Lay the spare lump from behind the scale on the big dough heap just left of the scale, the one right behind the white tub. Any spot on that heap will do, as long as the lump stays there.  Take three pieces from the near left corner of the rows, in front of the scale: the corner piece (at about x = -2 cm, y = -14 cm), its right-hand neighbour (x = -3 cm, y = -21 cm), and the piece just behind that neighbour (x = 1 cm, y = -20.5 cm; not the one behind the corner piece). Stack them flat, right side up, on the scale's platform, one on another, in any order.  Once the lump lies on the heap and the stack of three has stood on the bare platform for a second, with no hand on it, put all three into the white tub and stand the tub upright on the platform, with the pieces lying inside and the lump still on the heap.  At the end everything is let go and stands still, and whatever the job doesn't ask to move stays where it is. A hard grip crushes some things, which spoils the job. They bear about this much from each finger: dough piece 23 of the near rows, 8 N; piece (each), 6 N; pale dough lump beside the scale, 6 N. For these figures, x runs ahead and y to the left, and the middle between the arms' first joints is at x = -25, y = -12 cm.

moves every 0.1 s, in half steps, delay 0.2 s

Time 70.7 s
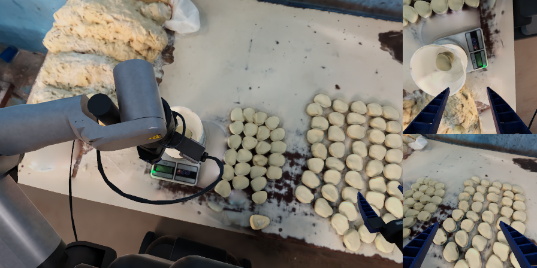C573 R612674263487557581599500516102e599652148 L475671290500600500460500408062e415601268

hold
hold
hold
hold
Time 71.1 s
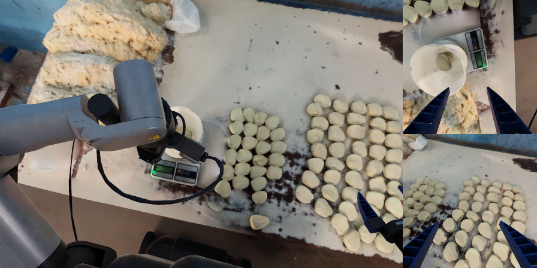C573 R612674263487557581599500516102e599652148 L475671290500600500460500408062e415601268

hold
hold
hold
hold
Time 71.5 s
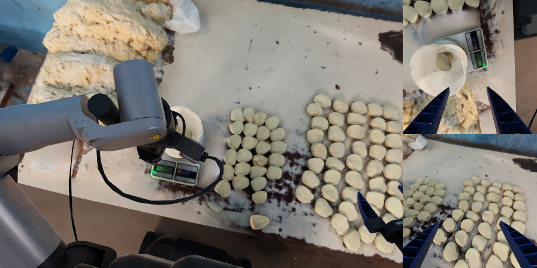C573 R612674263487557581599500516102e599652148 L475671290500600500460500408062e415601268

done
